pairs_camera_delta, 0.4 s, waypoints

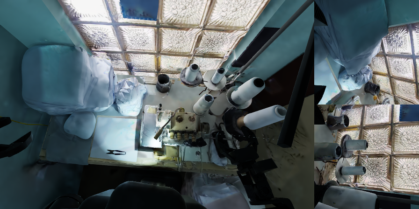R 290 88 626, -20 -85 49, 98 -20 6, 94. L -444 67 523, 39 -47 79, 88 45 -17, 94. Camera 865, 0 -32 -95

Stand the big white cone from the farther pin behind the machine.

R: position x=-10 y=-126 z=-17 rotation rx=-1.1 ry=-0.8 rz=-3.4
